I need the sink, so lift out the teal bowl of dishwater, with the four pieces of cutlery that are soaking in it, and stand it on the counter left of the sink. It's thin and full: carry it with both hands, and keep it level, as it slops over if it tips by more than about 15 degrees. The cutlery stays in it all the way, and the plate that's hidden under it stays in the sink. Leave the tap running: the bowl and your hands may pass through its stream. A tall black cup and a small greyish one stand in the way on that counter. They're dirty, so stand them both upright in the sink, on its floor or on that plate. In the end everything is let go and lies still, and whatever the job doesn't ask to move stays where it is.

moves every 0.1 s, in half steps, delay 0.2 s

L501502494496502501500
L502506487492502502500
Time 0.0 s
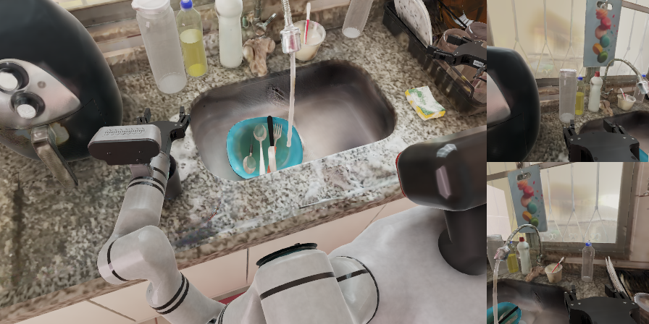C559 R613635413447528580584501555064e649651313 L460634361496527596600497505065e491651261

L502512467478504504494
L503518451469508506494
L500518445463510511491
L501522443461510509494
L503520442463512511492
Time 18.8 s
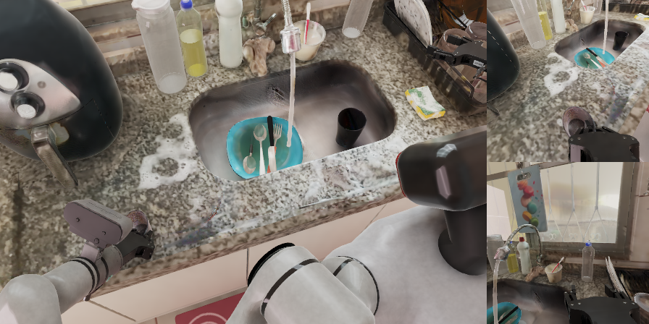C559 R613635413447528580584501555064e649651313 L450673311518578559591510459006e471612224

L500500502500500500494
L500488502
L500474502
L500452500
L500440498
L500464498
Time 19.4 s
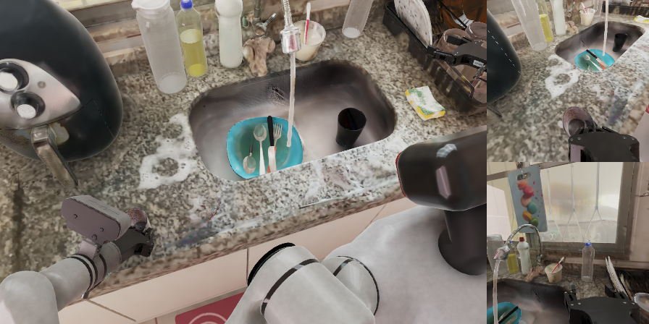C559 R613635413447528580584501555064e649651313 L450669312518578559591509460006e471611224

L500490498
L501500496
hold
hold
hold
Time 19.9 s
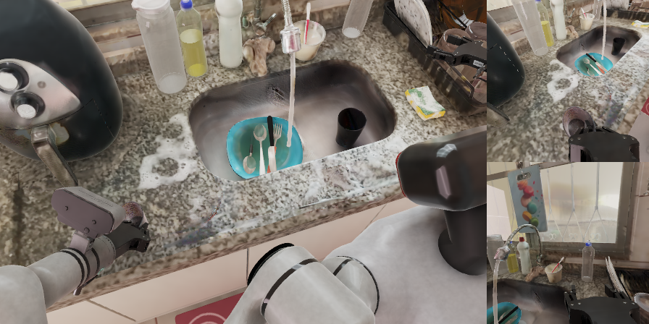C559 R613635413447528580584501555064e649651313 L450663311518578559591510459006e470607224

hold
L507500507
L515500515
L532500530500502500494
L547500544
L545500542500504502494
L542500541500506502494
L547500546
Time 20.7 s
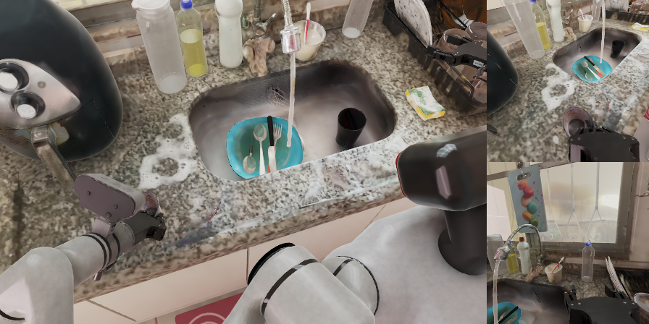C559 R613635413447528580584501555064e649651313 L458663318519579559591509459006e469607225

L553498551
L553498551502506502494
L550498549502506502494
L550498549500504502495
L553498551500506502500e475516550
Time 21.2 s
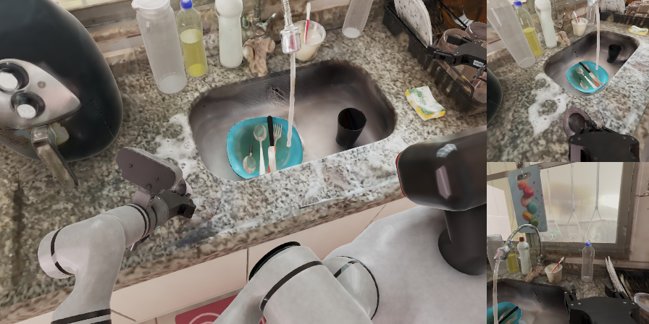C559 R613635413447528580584501555064e649651313 L471663329521579558590508457003e465608231

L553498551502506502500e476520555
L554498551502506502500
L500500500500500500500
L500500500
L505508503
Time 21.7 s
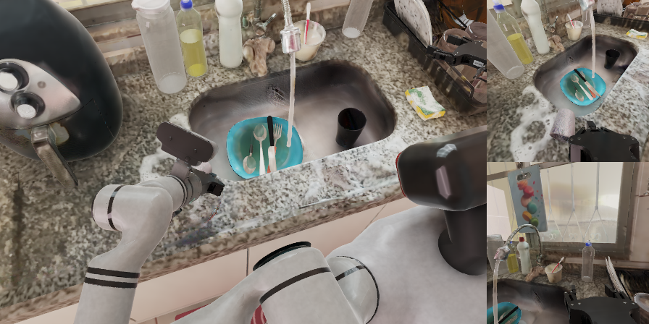C559 R613635413447528580584501555064e649651313 L483663340522579558588509454000e459610242

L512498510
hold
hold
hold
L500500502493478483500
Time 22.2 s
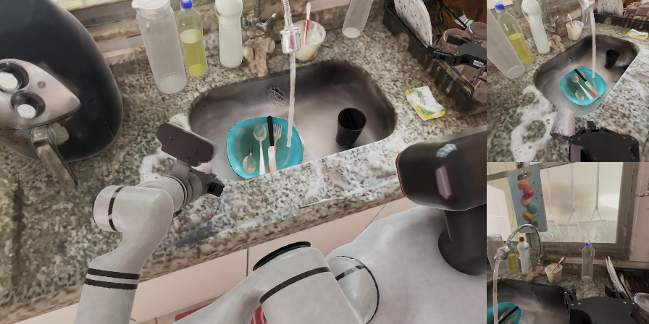C559 R613635413447528580584501555064e649651313 L483664340522579557589508455000e459610241

L500500502487454466500
L500500500483436452500
L502500498479424443500
L500500498477420441500
L500500498477418441500
L500500500477418441500
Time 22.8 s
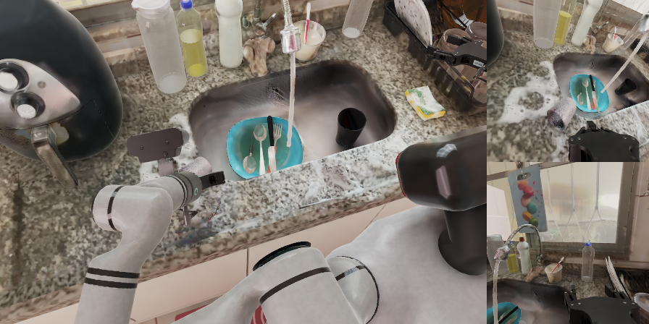C559 R613635413447528580584501555064e649651313 L484664340522579557593465511000e460611242

L500500500477420441500e503518506
L498500500480430449500e505520505
L500498502484438456500
L492496500488460470514
L485494497494482481507
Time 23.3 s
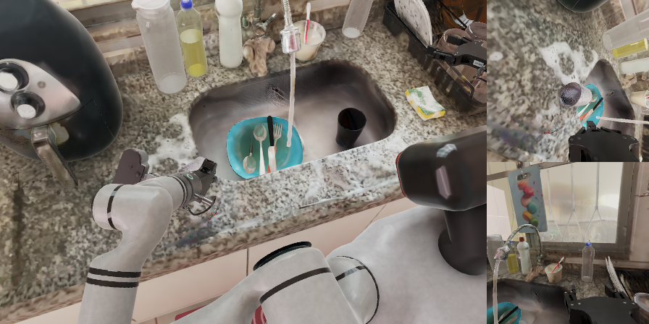C559 R613635413447528580584501555064e649651313 L483664340522579557530439573000e460613242

L475492495492478477507
L470494492489474474500
L470494493489476474508
L473496495489476474506
L473496497489474474509
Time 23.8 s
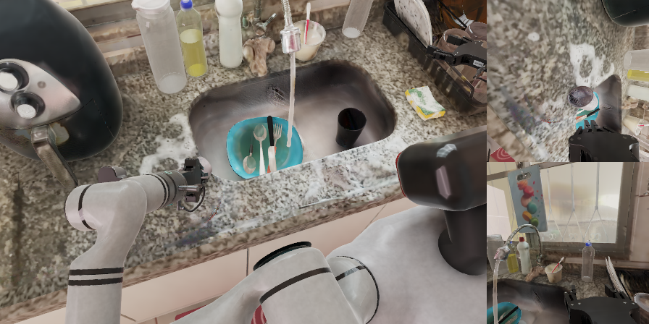C559 R613635413447528580584501555064e649651313 L478663339527578556496443582010e460612242

L473498499489474474507
L472500501489476474508
L472504501488476472505
L470508502488476472505
L471510506489476474500
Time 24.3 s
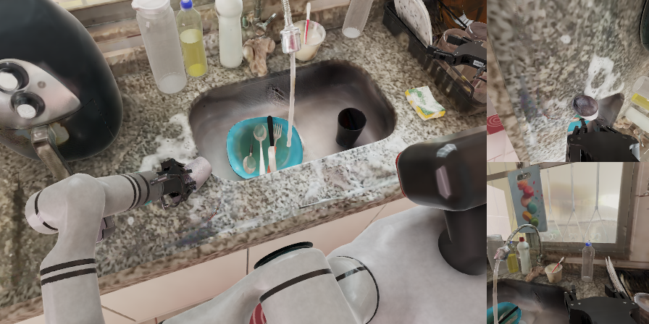C559 R613635413447528580584501555064e649651313 L470663338533577555463457582023e459611245

L473512509489478476500
L479512508492482479500
L485510507495486483500
L493506503496492491500
L495506505497494493500
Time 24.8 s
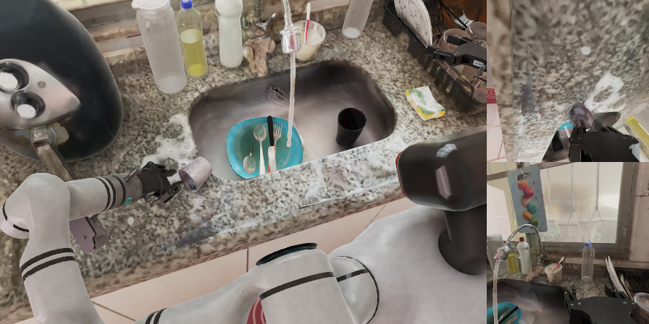C559 R613635413447528580584501555064e649651313 L463666340538574555439475576026e457612249

L493508503496492491500
L493508503496492491500
L493508505496492491500
L493508505496492491500
L494506503498494492500
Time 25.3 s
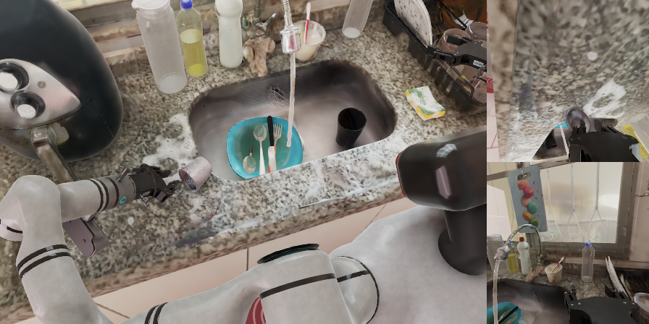C559 R613635413447528580584501555064e649651313 L460668341540573556432483571026e457613252

hold
hold
hold
hold
hold
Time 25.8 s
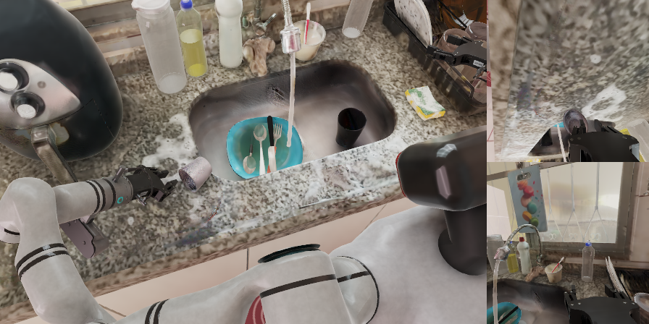C559 R613635413447528580584501555064e649651313 L459669341541572556429487569026e457614254

hold
L506502509502504502500
L512506518503508504500
L515512526503508506500
L516514530505508507500
L519514527503506504500
L519514523
L517514523
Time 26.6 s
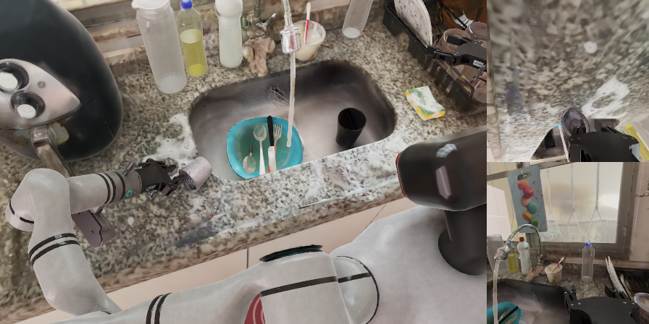C559 R613635413447528580584501555064e649651313 L462671346542572556434482573026e457616257

L516516521
L510508512502500500473
L503502504500500500473
L500500500500498500485
L498500500500498500493
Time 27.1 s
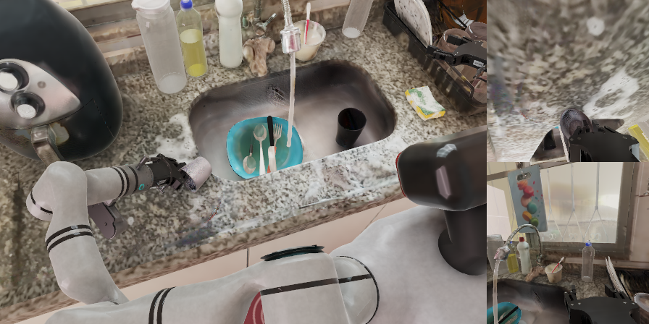C559 R613635413447528580584501555064e649651313 L466674351543571556434482573011e457618260

L498500498500500500493
L498500500500500500493
L500488500
L500476500
L498464500
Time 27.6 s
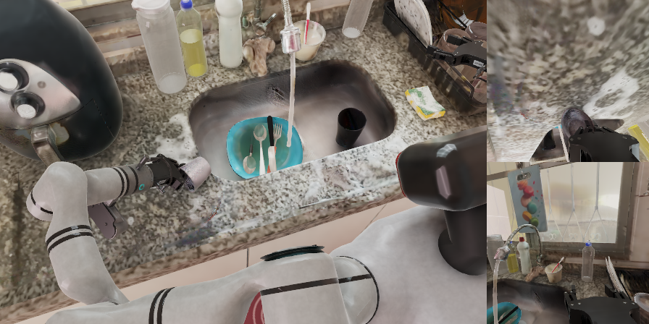C559 R613635413447528580584501555064e649651313 L466674351542571556434482573007e457618260

L498462500
L500476502
L500490502
hold
hold
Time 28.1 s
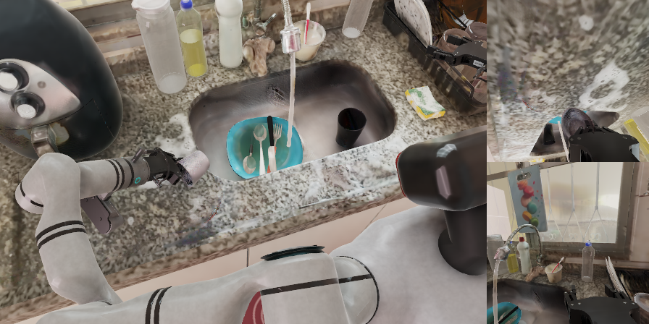C559 R613635413447528580584501555064e649651313 L466667351542571556434482573007e456615259

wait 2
L505496503506512509493
L509494504512526520493
L513492504512530522493
L511490504512528522493
L520486508514530522493
L531482512514530522493
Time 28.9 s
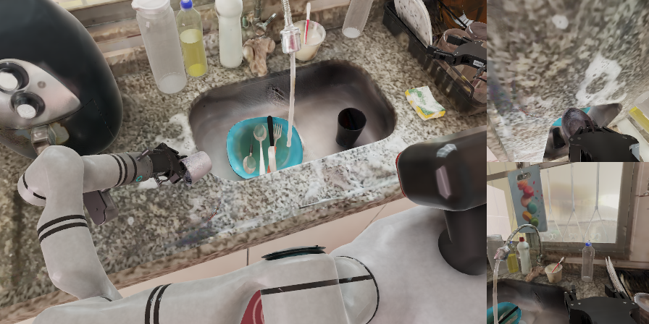C559 R613635413447528580584501555064e649651313 L468666351543573554451468581007e456614261

L538478515512530522493
L536478516513530524493
L538484517515530524493
L540488517514530522493
L544490518512530522493
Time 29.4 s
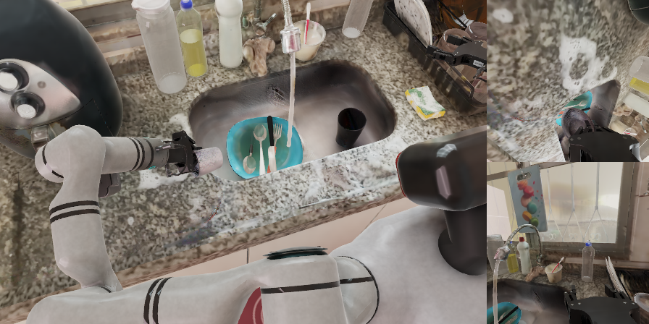C559 R613635413447528580584501555064e649651313 L476661355542575552483451585007e455612264

L547492520512530522493
L547496520514530522493
L544498518514530522493
L546500518514530522493
L547502520514530522493
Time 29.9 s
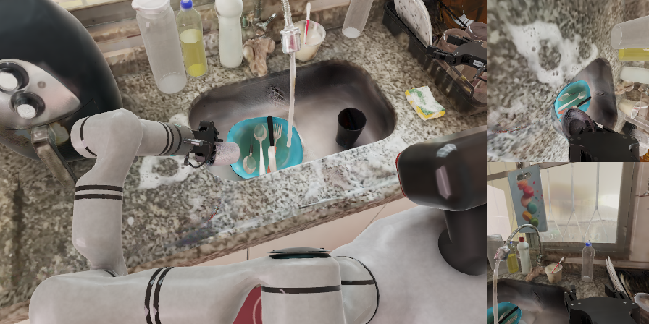C559 R613635413447528580584501555064e649651313 L486659359541577550513441580007e455612268

L547504520512532522493
L547502522514532522493
L549502521514530522493
L548504519514530522493
L548502519514532522493
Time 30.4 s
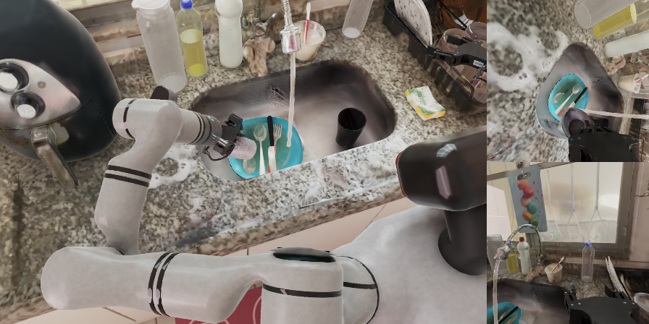C559 R613635413447528580584501555064e649651313 L499659364538579548549439562007e456612277

L548502519514530522493
L549502521514530522493e516508544
L549502521514532522493e519508545
L548504519512532522493
L548502517514530522493
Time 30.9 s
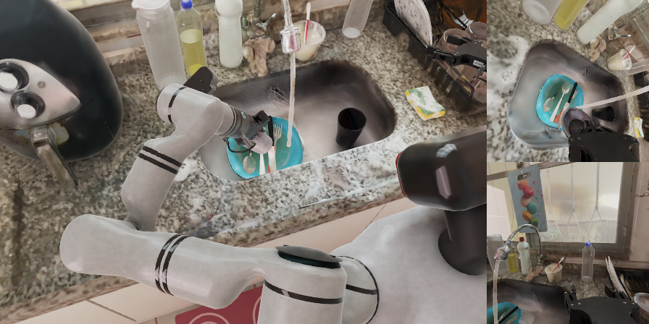C559 R613635413447528580584501555064e649651313 L510660369535580548575445537007e459613286

L548502519514530522493
L548502519514532522493
L551500521514532522493
L550502519514530522493
L558504526512526520493
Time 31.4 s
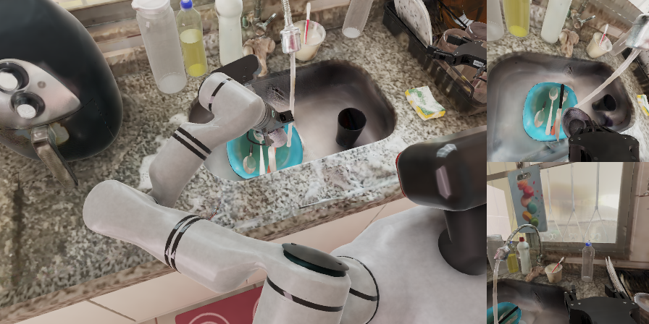C559 R613635413447528580584501555064e649651313 L522661374532581548591459508007e464612297

L563506533511524516493
L566506534511522514493
L562510537509520515493
L559512544509522515493
L557512544509522515493e555508542
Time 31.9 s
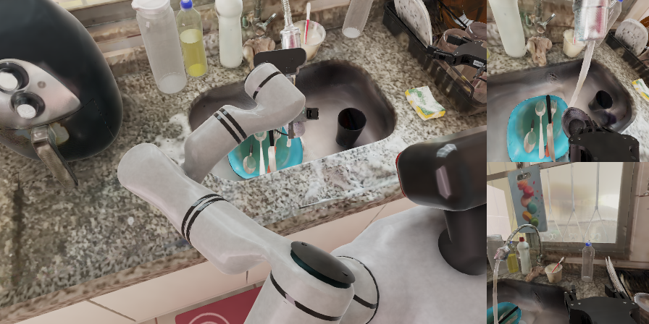C559 R613635413447528580584501555064e649651313 L536663382529582550596475485007e473611309

L552516547509522515493e556510536
L550520549509522513493
L547520552509520513493
L542530549509520515493
L539540545511522514493
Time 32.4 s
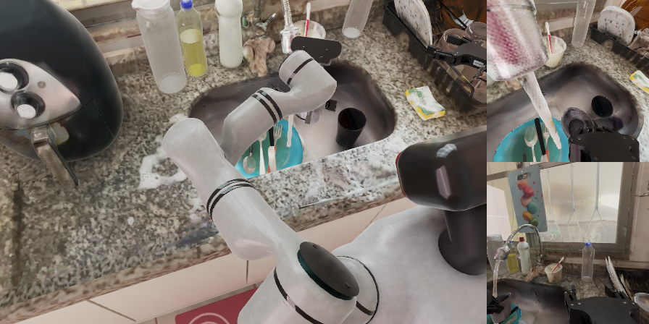C559 R613635413447528580584501555064e649651313 L547667393528581551594489466007e485611318

L535542542509520515493
L526552530509520515493
L522562518509522515493
L514568511507520513493
L509570504505510507493
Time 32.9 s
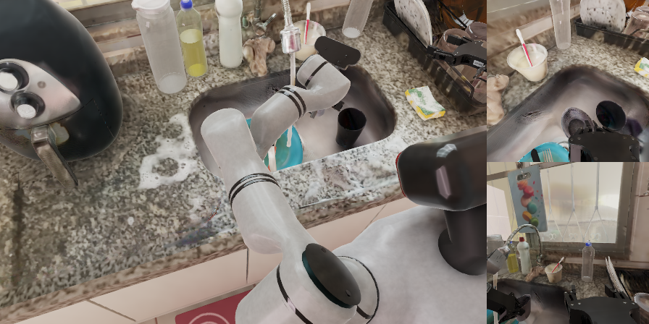C559 R613635413447528580584501555064e649651313 L556678405526580553585507448007e497614323

L506574499
L501574496
L501542496
L503536495
L502540500
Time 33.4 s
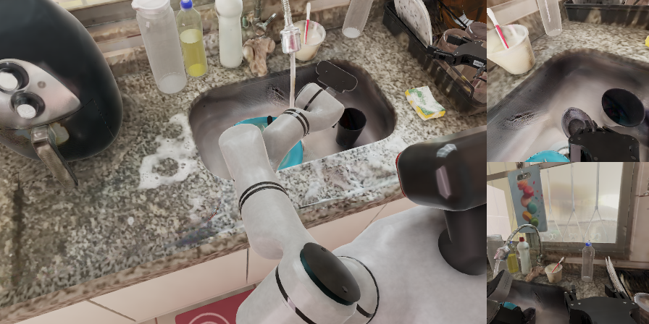C559 R613635413447528580584501555064e649651313 L556694407526580554581513443007e502621322

L501544496
L504532497
L503526495
L501522496
L502520498
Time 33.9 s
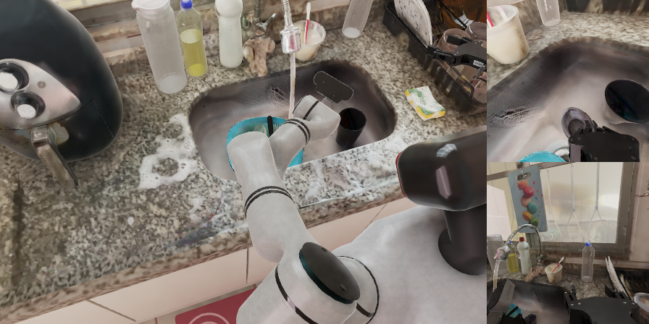C559 R613635413447528580584501555064e649651313 L557703407526580554581512443007e506625320

L502518498
L504516497
L502516498e505494505
L502514498e503492506
L500504500500500500525
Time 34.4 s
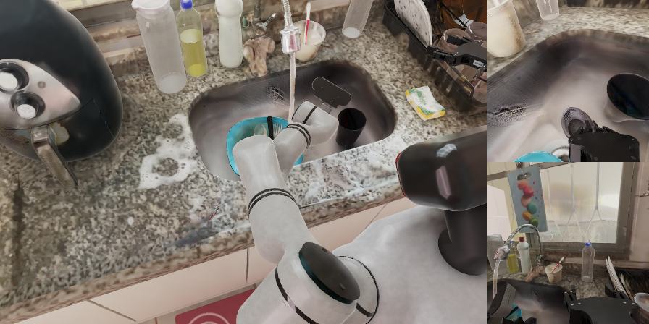C559 R613635413447528580584501555064e649651313 L557708407526580554581512443007e508626320

L498504498498500500525
L500504498498502500519
hold
hold
hold
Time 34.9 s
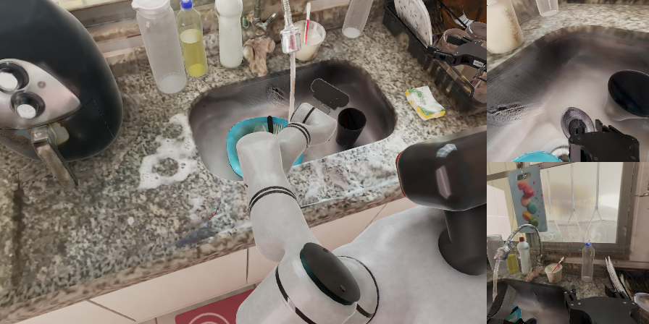C559 R613635413447528580584501555064e649651313 L556709407526580553581512442030e508625321

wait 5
R491506498496500501500 L498488498
R483510495492500502500 L497476494
R461524489484500501492 L484462489
R446534486476500503492 L476450482
R451528487480500502495 L473456487
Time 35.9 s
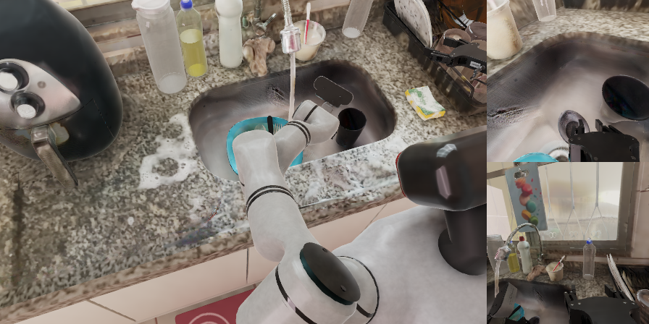C559 R610637413447532579584505554063e649651314 L558705405528580553580511442031e505624321

R453528489482500501491 L462474481498492500500
R446536484478500502492e494496523 L456484470493486495500
R444536484478500502495e495494525 L451488469491486496500
R451538487478500500492 L447494467491482496506
R446540484476500503493 L444500464491482494506
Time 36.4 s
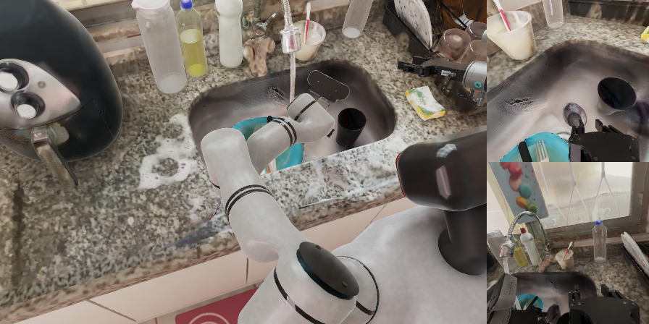C559 R596646409447546571584519551050e645651320 L552696399527581552584507446031e494621319

R446540484476500503500 L444502464491482494500
R448542483476498503492 L439504467490482492500
R446544484476500503493e486496521 L439504467490484492500
R448542483478500502495e491494518 L435506470491482494500
R453542487480500502500 L438504473491482494506
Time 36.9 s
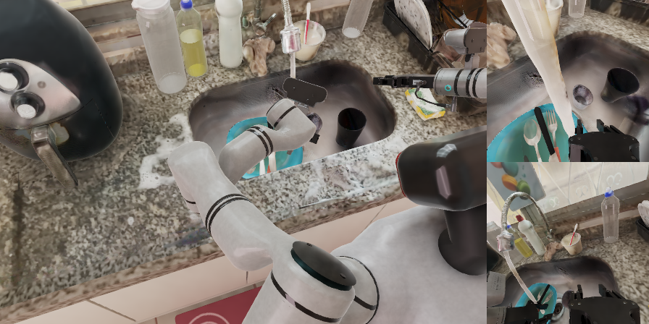C559 R583657405446560559584532544038e639650327 L540695390525583549591497458036e483621312

R453546487476500503500 L435504478489482494506
R450544481476500505500 L435504482491482494500
R450544483478500504500e490494514 L438504485490482492500e476506470
R448548482476500503500e497492517 L437506488488482492500e481506473
R457544486480500502500 L437508490488482492500
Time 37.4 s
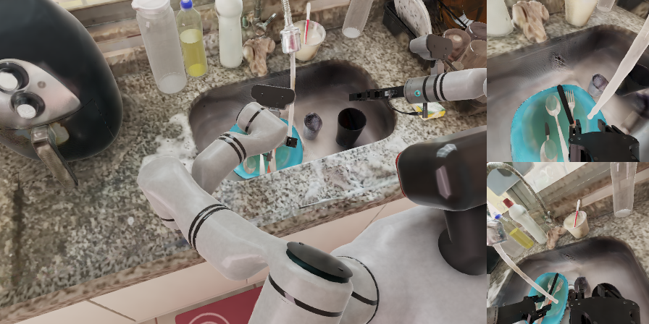C559 R570669400444569546583543535035e634650331 L525695385524586546596488473042e474620305

R456544484480500502500 L437506492490482492500
R452550481476500505500 L436504494488480492500
R452548483478500504500e493492516 L438504496488480492500
R452548483478500504500e498488521 L439502499490482492500
R461544487482500501500 L441504499490482492500
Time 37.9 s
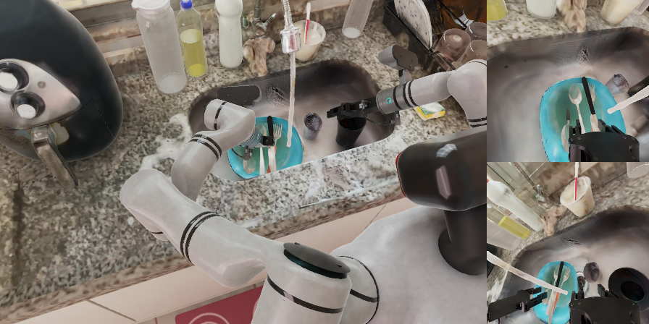C559 R558682396443576531582552525035e630649334 L510696383524588541597478490042e470620301

R465538488484500501500 L447504500491484494500
R469528488488500502500 L461502499493488495500
R476522490490500502500e505490515 L470500502495492495500
R480520492490500502500e510488519 L472500503495494497500
R490516500494500501500 L476500503495492497500
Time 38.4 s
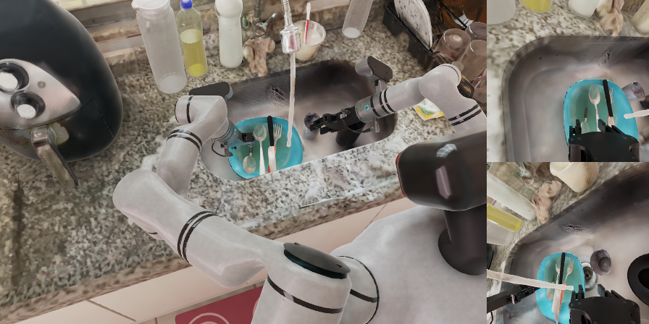C559 R549692392441579520581557516035e627647337 L498697384524589538596472504042e469618301

R489514498494500501500 L482498501498494498500
R487512494 L484500499498496498500
R487510494496500501500e507490513 L484500501
R489510496494500501500e509488515 L484500501498496498500
R494508501 L486500501498494498500
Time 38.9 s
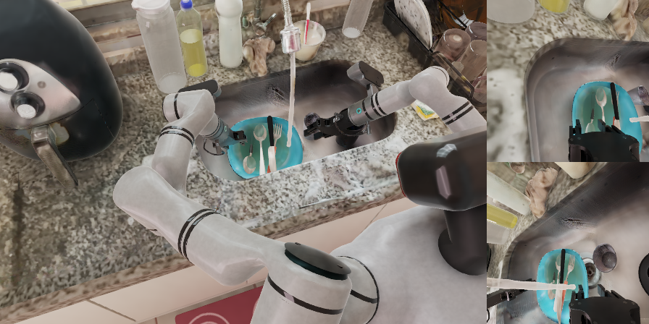C559 R546696391440579515580558513035e627645339 L493697384525590537595470509042e469617301

R494508499 L490500500
R495504497 L494500499
Re503494507
Re506494509
hold
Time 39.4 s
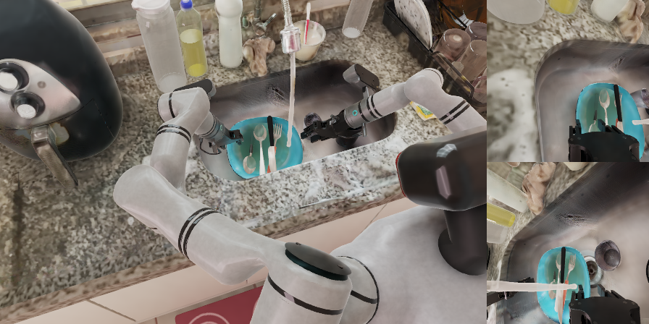C559 R544698390440579513580559511035e628644341 L491697385524590537594469512042e469617302

hold
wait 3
R494512503498498500500 L500512500
R487524505 L498522500498498500500
R481534506498498500500 L502532500
R474540505 L504536501500498500500
